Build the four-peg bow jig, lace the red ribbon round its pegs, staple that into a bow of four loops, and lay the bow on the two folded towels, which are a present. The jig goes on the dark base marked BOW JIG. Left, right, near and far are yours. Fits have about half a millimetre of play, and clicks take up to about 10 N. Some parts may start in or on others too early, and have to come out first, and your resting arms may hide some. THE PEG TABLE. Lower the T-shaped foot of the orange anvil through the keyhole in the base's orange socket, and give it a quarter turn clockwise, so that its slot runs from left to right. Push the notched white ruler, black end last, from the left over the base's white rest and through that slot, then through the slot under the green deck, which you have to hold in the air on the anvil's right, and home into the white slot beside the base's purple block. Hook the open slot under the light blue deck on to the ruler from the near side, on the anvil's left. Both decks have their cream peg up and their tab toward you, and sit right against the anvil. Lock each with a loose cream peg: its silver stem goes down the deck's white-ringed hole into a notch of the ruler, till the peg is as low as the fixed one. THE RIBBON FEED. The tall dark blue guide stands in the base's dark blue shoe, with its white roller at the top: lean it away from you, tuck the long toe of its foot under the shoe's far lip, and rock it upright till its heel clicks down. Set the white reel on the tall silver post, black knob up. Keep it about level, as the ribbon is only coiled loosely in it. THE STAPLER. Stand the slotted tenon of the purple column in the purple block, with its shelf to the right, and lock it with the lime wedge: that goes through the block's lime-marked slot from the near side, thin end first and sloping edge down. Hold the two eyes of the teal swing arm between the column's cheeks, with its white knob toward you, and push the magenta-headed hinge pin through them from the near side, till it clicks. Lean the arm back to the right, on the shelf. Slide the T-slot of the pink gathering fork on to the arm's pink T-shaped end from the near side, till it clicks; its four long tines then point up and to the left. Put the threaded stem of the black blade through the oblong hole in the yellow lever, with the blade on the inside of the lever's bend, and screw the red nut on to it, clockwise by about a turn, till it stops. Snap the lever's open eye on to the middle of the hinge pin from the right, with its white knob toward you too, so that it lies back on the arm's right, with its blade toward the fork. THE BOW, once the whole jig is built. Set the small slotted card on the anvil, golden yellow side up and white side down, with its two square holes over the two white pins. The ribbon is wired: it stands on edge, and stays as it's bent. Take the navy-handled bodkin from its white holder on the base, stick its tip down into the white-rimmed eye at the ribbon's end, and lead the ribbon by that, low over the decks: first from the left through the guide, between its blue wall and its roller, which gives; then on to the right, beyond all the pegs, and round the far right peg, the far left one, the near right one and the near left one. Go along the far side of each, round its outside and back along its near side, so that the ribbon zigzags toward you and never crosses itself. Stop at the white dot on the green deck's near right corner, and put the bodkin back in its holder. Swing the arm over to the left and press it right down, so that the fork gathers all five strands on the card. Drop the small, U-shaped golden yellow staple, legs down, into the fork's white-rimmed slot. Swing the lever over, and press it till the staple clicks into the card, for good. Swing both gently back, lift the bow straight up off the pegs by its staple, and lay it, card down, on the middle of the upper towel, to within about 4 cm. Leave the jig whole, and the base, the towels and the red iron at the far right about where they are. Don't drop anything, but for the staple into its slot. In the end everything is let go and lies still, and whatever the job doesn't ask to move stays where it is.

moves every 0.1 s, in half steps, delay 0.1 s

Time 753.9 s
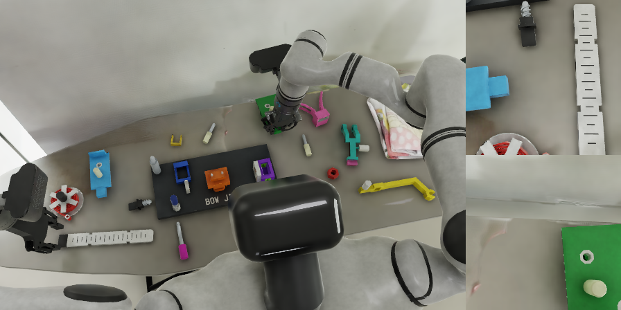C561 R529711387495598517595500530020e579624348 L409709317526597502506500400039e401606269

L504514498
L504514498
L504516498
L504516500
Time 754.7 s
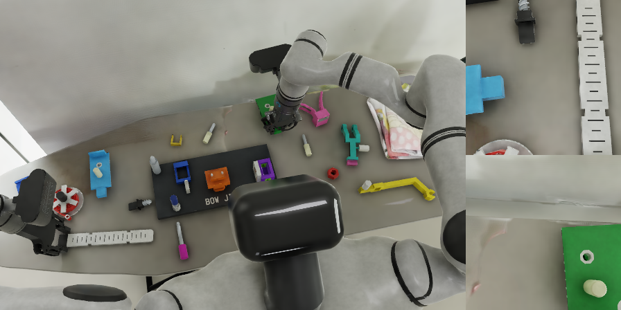C561 R529711387495598517595500530020e579624348 L410714317526597502506500400039e401610270

L500500500500500500460
L500500500500500500460
L500500500500500500473
L500500500500500500473
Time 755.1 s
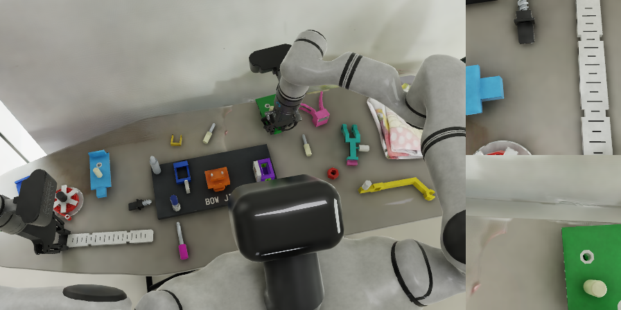C561 R529711387495598517595500530020e579624348 L410715317526597501506500400027e401609270

L500500500500500500473
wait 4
L501470502
L502440506
L510422537503498501490
L519420559503494501490
L530436570
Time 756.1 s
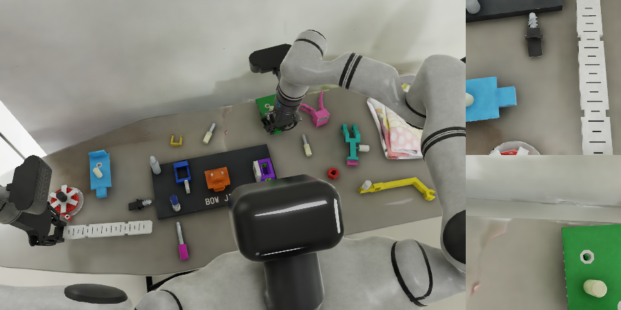C561 R529711387495598517595500530020e579624348 L412704320526597501508499400027e402604271

L530454565502496499490
L532466558500496500490
L545476553500494500490
L556484548500492500490
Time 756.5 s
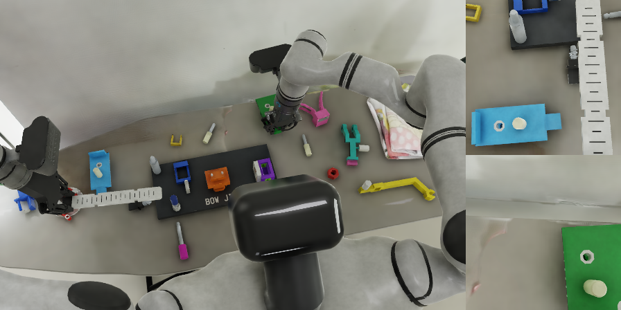C561 R529711387495598517595500530020e579624348 L417695332526597503512500401028e404601278

L558490543500494500490
L556510524502494499490
L554526505502496499490
L545530493500496500490
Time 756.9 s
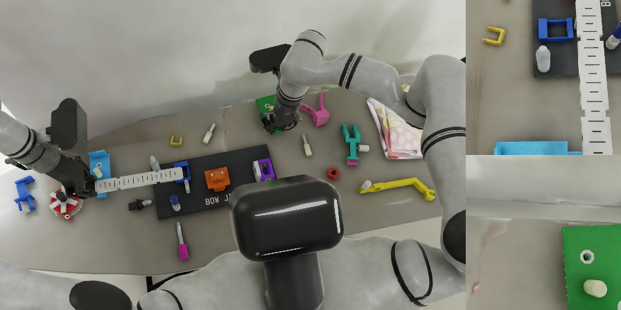C561 R529711387495598517595500530020e579624348 L428694340526596505518500402027e406601284

L534524498
L519514498
L513516499500498500490
L511520500
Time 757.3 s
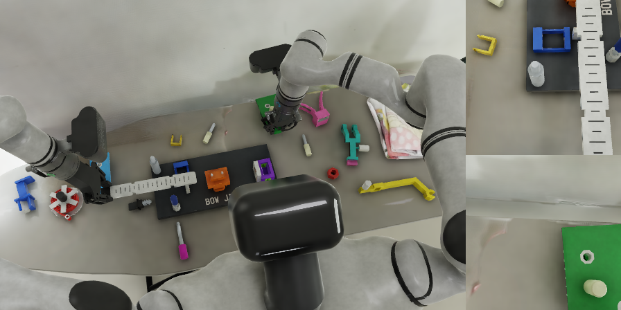C561 R529711387495598517595500530020e579624348 L435698339526597506520500402027e405602284

L513520499
L511516500
L509514500
L509512500
